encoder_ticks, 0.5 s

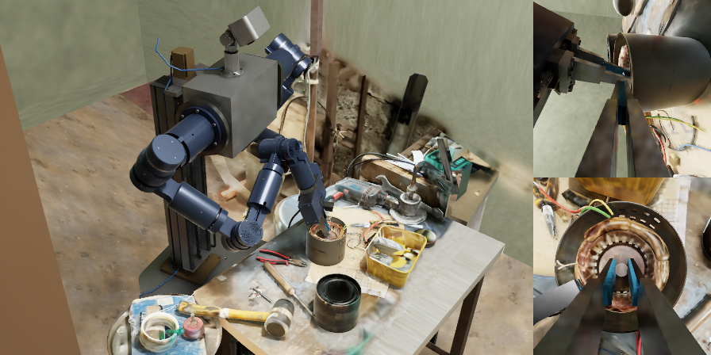R joints 143 -106 19 96 28 -113 -111, 435 -69 96, 37 10 -92, 27 -96 0, 14. L joints -55 -107 153 -117 27 33 103, 403 -29 110, 64 -73 -24, -16 18 -97, 0. Torso joints 516. Base. Head 5 58. Camera 951 -1453 1295, -38 73 -56, 89 46 0
3673,845,2267,3146,2372,764,790,14,1421,836,3786,712,2352,2420,3224,0,516,0,0,2048,2104,2707

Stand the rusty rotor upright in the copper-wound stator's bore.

3666,850,2260,3145,2367,774,790,0,1421,836,3786,711,2352,2420,3224,0,516,0,0,2048,2102,2706
